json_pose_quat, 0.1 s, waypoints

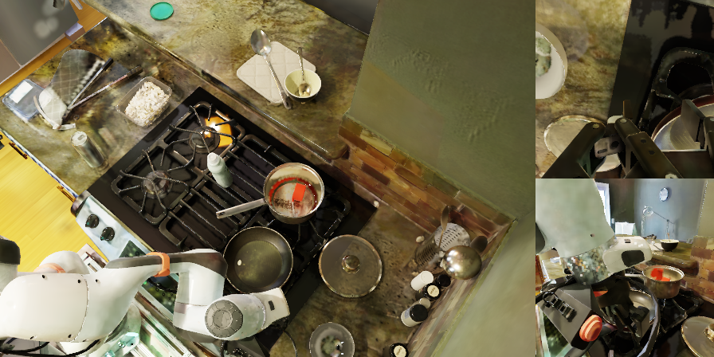R 296 -357 142, 31 -7 -95, -19 97 -14, 50. Camera 153 -486 1297, 34 30 -89, 64 -77 -1
{"arm": {"position": [0.296, -0.357, 0.142], "rotation": [0.154, -0.107, 0.981, -0.054], "gripper": 0.050}}

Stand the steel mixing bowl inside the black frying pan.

{"arm": {"position": [0.317, -0.420, 0.134], "rotation": [0.052, -0.080, 0.990, -0.105]}}
